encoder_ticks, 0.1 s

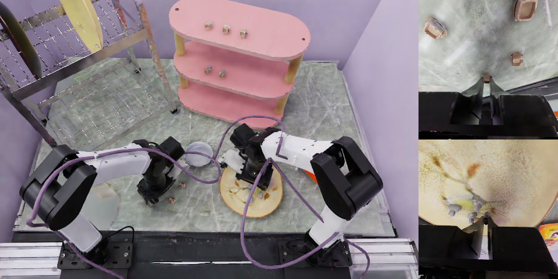R joints 35 97 54 -47 0 -33, 208 -177 24, 0 0 -100, 93 -37 0, 9. L joints -41 93 48 -45 -1 -1, 159 167 17, 0 1 -100, -64 -77 0, 13. Camera -174 7 947, 51 -2 -86, -1 -100 1
2451,3155,2661,1514,2049,1676,9,1577,3108,2589,1535,2042,2036,13

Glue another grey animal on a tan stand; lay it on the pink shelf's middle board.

2450,3152,2666,1503,2048,1675,0,1577,3108,2589,1535,2042,2036,7
